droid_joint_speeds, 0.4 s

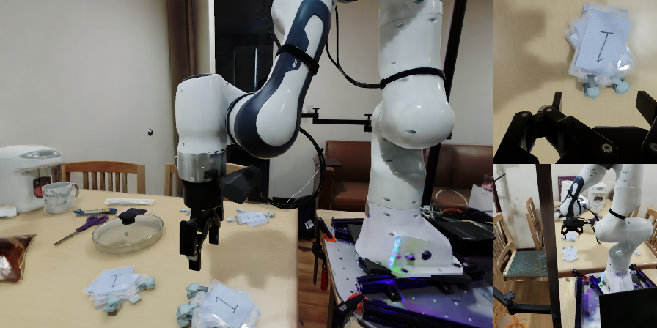R joints -6 6 29 -148 -7 154 35, 408 179 119, 0 0 -100, 10 100 0, 88. Camera 257 609 417, 16 -96 -23, -99 -16 1

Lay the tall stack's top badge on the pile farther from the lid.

[0.00, 0.00, 0.01, 0.01, -0.01, 0.00, 0.01, 0.00]
